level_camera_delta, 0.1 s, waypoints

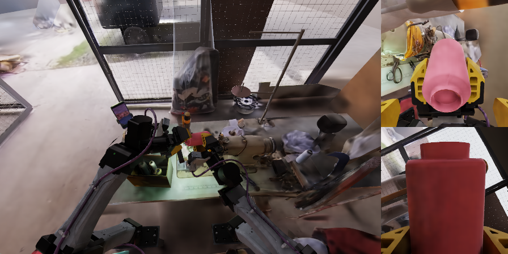R 31 510 356, -49 -25 84, 45 -90 -1, 52. L -34 478 326, 82 42 40, 46 -89 -1, 81. Camera 1196, -1 77 64, 100 2 0

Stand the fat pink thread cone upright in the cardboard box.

R500500500500500500460 L511504509502498497501
